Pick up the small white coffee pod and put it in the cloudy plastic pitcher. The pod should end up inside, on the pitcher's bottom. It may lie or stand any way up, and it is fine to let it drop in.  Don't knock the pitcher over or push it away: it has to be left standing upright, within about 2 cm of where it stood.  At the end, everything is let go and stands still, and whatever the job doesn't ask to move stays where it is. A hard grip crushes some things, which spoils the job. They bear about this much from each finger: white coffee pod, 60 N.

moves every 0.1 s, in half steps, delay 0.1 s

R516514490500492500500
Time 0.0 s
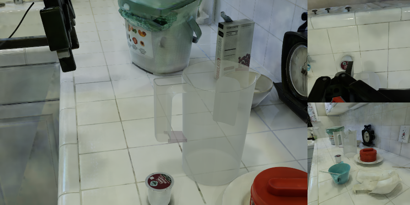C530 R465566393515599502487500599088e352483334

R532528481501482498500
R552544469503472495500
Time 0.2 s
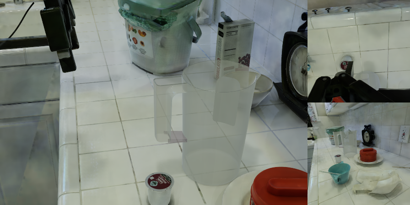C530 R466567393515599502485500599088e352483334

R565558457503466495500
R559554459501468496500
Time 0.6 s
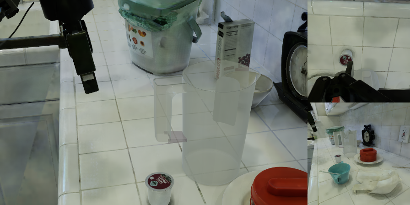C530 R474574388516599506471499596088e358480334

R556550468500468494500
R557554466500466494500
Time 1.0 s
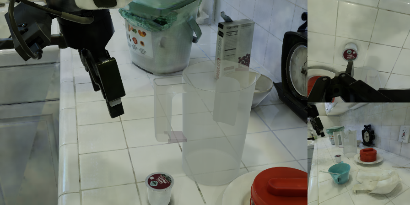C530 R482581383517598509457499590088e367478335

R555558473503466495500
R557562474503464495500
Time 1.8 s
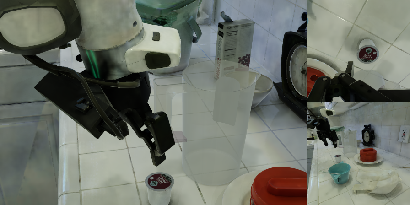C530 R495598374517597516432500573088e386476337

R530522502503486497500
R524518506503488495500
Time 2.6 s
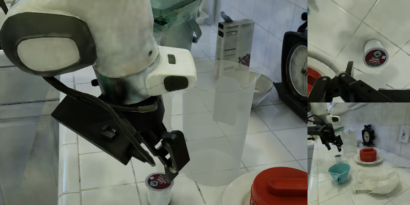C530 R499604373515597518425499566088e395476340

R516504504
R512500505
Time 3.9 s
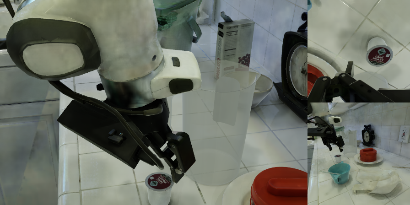C530 R501605374517597519424500565088e397477341

R503564512
R503574512
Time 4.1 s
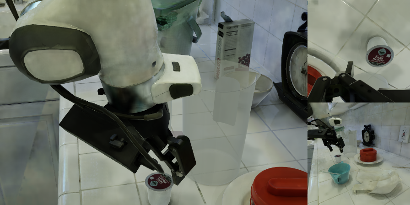C530 R502608375517596520424500565088e400477342

R507572511
R508548508498498501460
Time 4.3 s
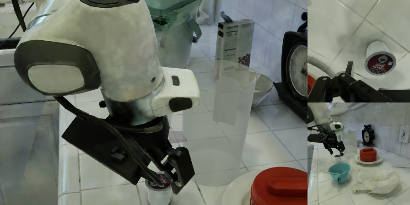C530 R502614376517597520424500565088e404478345

R508528506500498500460
R506510507500498500460
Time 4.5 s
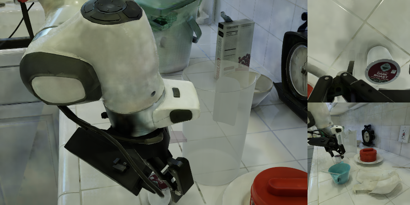C530 R502618376517597519424500565079e407479347

R503500505502500499460
R500496506502500499460
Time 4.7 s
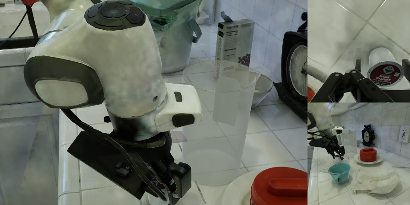C530 R503619376517597519424500565061e409480348

R498496507500500500460
R497498505500500500460
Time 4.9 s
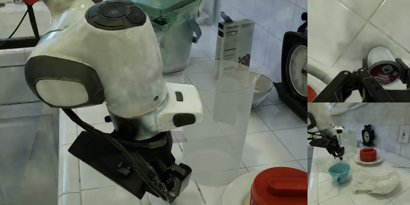C530 R503619376517597519424500565045e409480348

R497498503500500500460
R498498501500500500460
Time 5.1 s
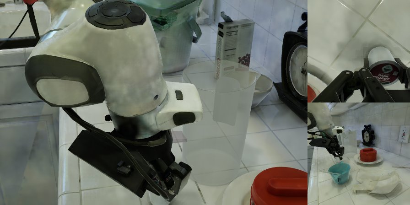C530 R503619377517597520423500564043e409480348

R499498496500502500460
R499498496
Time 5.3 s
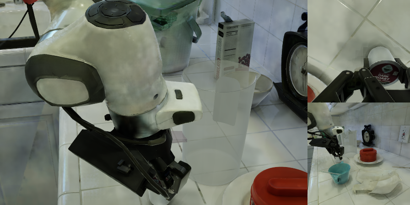C530 R503619377517597520423500564043e409480348

R499498496
hold
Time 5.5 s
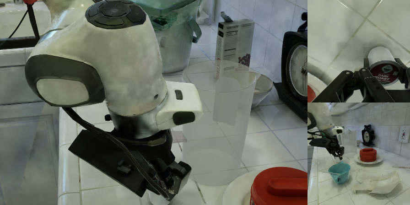C530 R503619377517597520423500564043e409480348

hold
R490478492
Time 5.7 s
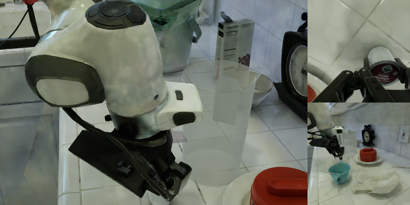C530 R503619377517597520424500565043e409480348

R484458486
R473420478502500499490
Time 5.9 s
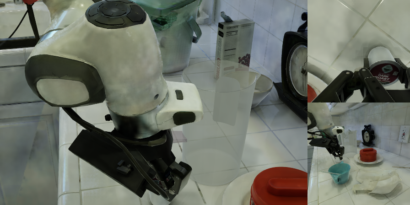C530 R503618376517597519424501565043e408479348

R464388473506502498490
R458362474508502498490
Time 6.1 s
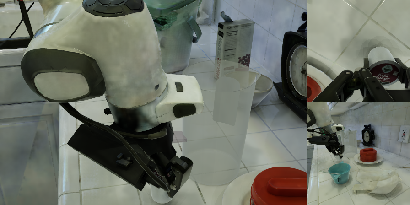C530 R503614375519597518424502565043e404478345

R456348477512504497490
R458344484512504497490
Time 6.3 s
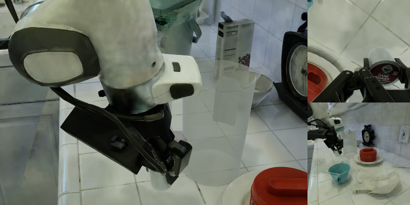C530 R503604374520596520425502566043e396477341

R462348492512504497490
R473352501510502497490
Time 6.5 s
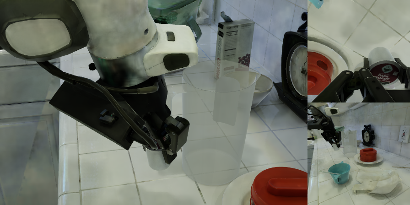C530 R502592372523595522426502567043e386476336

R484356509510502497490
R504362524509502495490
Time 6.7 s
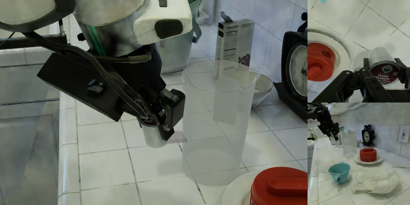C530 R501581373525594525426502568043e378476332

R522368534507504496490
R538402548506504498490
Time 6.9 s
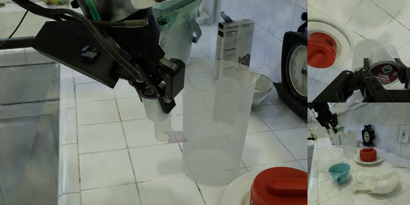C530 R501570374528592528427502568043e373477330

R550432555504502501490
R556460560505502503490
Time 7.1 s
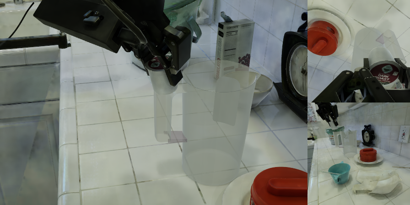C530 R504562378531591529428502569043e372477330

R563486566505502505490
R566502569505500505490
